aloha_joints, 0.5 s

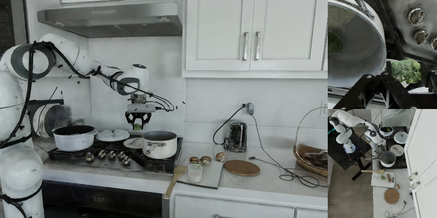R joints 8 -6 7 -120 19 123 -61, 533 201 212, 11 30 -95, -91 40 2, 42. Camera 37 -803 498, 55 82 -16, 83 -55 1
[0.146, -0.107, 0.116, -2.095, 0.331, 2.151, -1.072, 0.48]

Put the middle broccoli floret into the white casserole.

[0.298, -0.130, 0.285, -2.077, 0.293, 2.021, -0.964, 0.01]
